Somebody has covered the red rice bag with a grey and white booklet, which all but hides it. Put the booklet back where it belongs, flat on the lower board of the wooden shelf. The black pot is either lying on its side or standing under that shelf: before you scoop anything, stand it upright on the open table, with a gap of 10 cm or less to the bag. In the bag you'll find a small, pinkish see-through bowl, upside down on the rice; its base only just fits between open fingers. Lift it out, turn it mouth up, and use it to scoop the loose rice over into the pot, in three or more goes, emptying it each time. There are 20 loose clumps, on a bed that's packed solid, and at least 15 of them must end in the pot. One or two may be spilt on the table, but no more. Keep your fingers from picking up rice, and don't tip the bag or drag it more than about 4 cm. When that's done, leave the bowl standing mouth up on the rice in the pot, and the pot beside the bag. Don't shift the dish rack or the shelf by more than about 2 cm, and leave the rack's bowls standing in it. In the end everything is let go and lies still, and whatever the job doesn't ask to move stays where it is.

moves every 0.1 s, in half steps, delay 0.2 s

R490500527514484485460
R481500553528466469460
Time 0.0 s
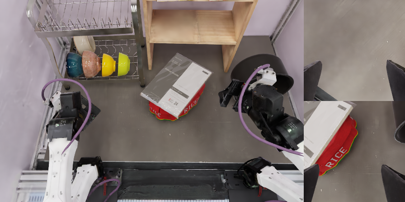C561 R564676354486544589594533499086 L427700341472578556567474570085

R480510572536458455470
R483508582542456449500
R483498582548456448500
R485488581553454448500
R489482579556456449500
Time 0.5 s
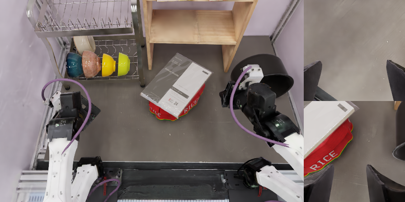C561 R562685362479541589598514517045 L427700341472578556567474570085

R492478577559456446500
R491480571561458445500
R490478566562458444500
R490474562562460444500
R492470558565462445500
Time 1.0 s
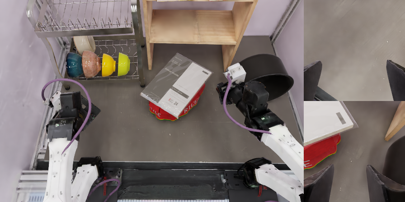C561 R561693375467530589587475541045 L427700341472578556567474570085

R491468552567464444500
R490470546567464444500
R488468539567464444500
R488466535570466445500
R487464529571468447500
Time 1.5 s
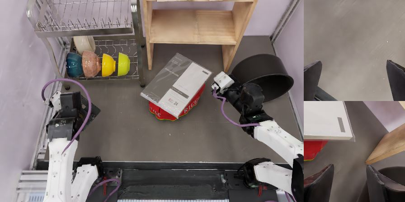C561 R560697383455520587563439547045 L427700341472578556567474570085

R483466522572468446500
R481464516573468447500
R480462509573468447500
R479462503576470448500
R475464496576470448500
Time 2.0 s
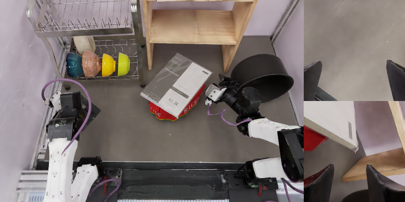C561 R558701387443511581532412535045 L427700341472578556567474570085

R477484493566474454500
R479500489554476458500
R488492491542484473500
R494478494532490483500
R499464498525494492500
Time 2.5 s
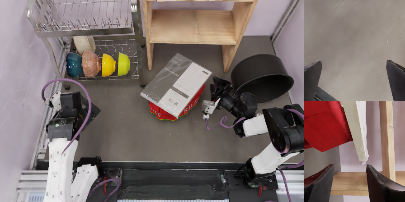C561 R554706386433507574505401514045 L427700341472578556567474570085

R502466499521498497500
R504474500515500498500
R505478501513500499500
R505486501508500498500
R503494501
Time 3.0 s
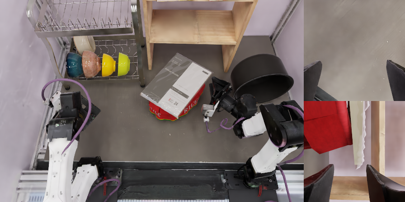C561 R554703385431502572500400503045 L427700341472578556567474570085

hold
hold
hold
R495498515498498501500
R491498528
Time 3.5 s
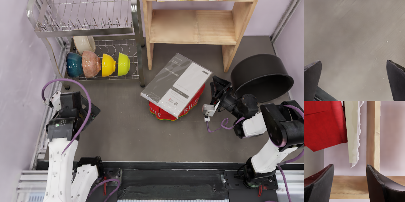C561 R554702386431501572499400501045 L427700341472578556567474570085

R486496543498496501500
R483496554
R485498541
R484504535496496500500
R482506529496496500500
R482506532
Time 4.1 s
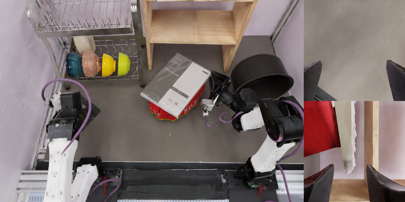C561 R553701392430500572499400500045 L427700341472578556567474570085

R483504526
R483502522
R480502521
R479504524
R479504527
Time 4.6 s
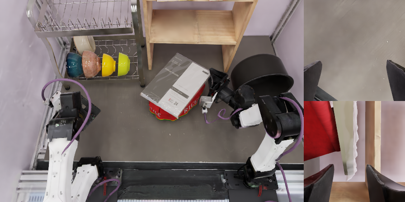C561 R552701395429500571499400500045 L427700341472578556567474570085

R480504526
R484502521
R489504516
R491504512
R494504513
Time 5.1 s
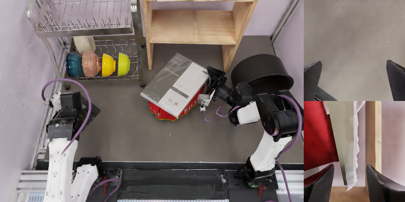C561 R549701397428500570499400500045 L427700341472578556567474570085

R494502513
R494502513
R493502511
R497504507
R499504503
hold
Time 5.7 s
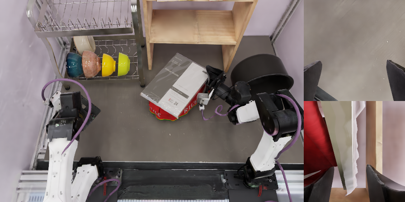C561 R549701399429501570499400501045 L427700341472578556567474570085

hold
hold
hold
R499498498500500500460
R497498499500500500460
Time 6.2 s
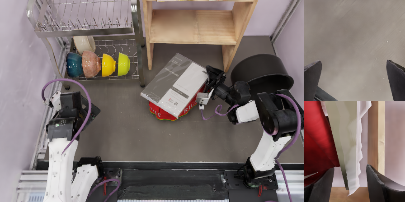C561 R549702399429502571499400501045 L427700341472578556567474570085

R500498500500500500467
R500502500498500501490
R500502500498500501490
R500502500498500501490
R500486496495500508490
R499472491494500513490
R499456482493500516490
R499440475492500518490
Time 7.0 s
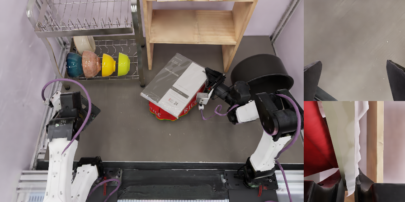C561 R548701399429501570499400501011 L427700341472578556567474570085

R500424465495500519490
R500412456500498516490
R499400452506498515490
R498390453511498514490
R496396465515498514490
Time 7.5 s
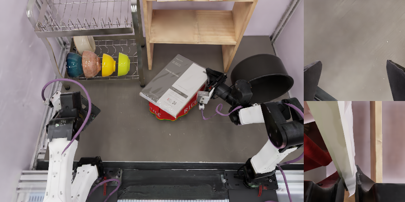C561 R549698394430507571501401512012 L427700341472578556567474570085

R498404478521498516490
R500416488521498516490
R502422492521500516490
R501418495524498516490
R501410495528498516490
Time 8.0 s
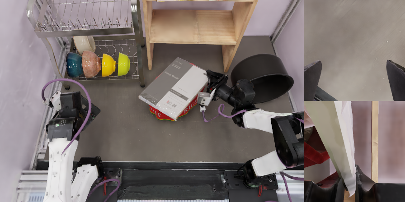C561 R548696391430512571500401517012 L427700341472578556567474570085

R501410495528498516490
R500414496530498515490
R498424497528498511490
R496442498526498508490
R499460498521498504490
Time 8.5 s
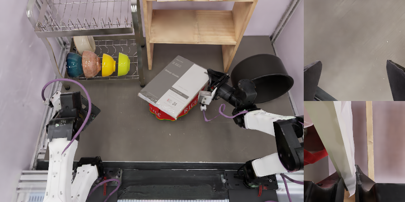C561 R548690390430505571506401513012 L427700341472578556567474570085

R501470502515500502490
R502478503512502500490
R502486503507502500490
R505494504
R505498504
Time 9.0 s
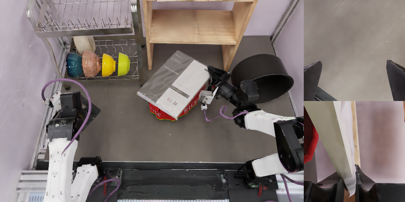C561 R547685390428498570508400506012 L427700341472578556567474570085

R502502503
R502506503
R502506503
R522500494499514498490 L515474510505512504460
R542494484500524500490 L528450520509524507460
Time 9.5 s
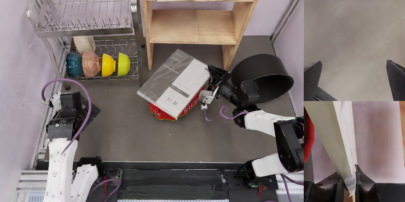C561 R547684390428497570508400504012 L427700341472578556567474570085

R548492483500528500490 L530442524510526508460
R553486480500532500490 L531426528513530511460
R554484482498536501490 L530424527514532512460
R549496485496534500490 L525434522513528513474
R547502486493536500490 L526428524514532515500
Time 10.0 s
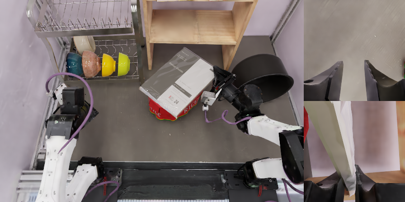C561 R554681386438495578510400501012 L433691345481575564577472557003

R541504487493534500490 L529428525514534515500
R533508490493530500490 L524434525511530514500
R535502489496532500490 L530428527514532515500
R534498487497532499490 L535426528515536514500
R529494490500528500490 L532432523514532512500
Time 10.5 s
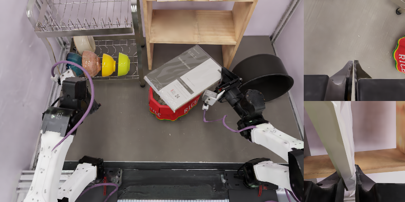C561 R560680383453496588510401501012 L439679350489569572588473539000

R528488488502530499490 L537430527514534512500
R528482488503530501490 L544430532514536512500
R524482490503526501490 L541442529513532511500
R523478488505528501490 L548446534515534510500
R524474490507530500490 L556448539516536511500
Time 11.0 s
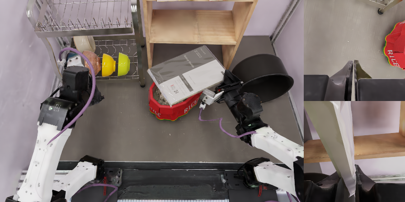C561 R563681381466499594510401503012 L447668355500564577596477518000

R518476492507524500490 L550448538517530509500
R518472492508526502490 L559448549520532507500
R518466492508528502490 L563452551522532506500
R515462494511524503490 L555456546521528504500
R511458496511524503490 L567458554523528503500
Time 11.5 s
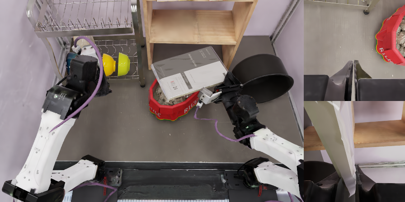C561 R565682380478501597509400503012 L455664360509562578598483502000

R512452497512526505490 L571462558523528503500
R509452499513524506490 L568462553523526503500
R504448502513524506490 L574462558523526503500
R501444506515526505490 L575462560524528502500
R500440507516526507490 L571460558523526500500
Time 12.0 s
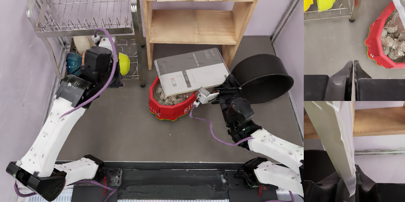C561 R566683377491503600508400503012 L467664368520560578598488484000

R497436507517526509490 L576462562523528500500
R497432507520528509490 L581462561523528500500
R497430507521526511490 L575458556523526500500
R493428509522528513490 L580460557523528500500
R494430506523528515490 L576460553523528500500
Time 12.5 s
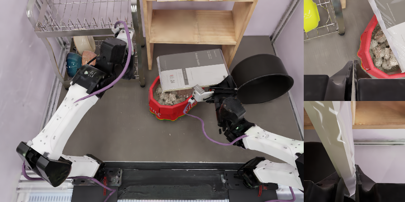C561 R565682377504504600504400504012 L480664378529557577595492470000

R492434507520528514490 L573458552523528500500
R494440506520520514490 L556462539521520497500
R499444505517514513490 L548462534520518498500
R500450504517508513490 L543460530519516496500
R497454507514506512490 L543460530519516496500
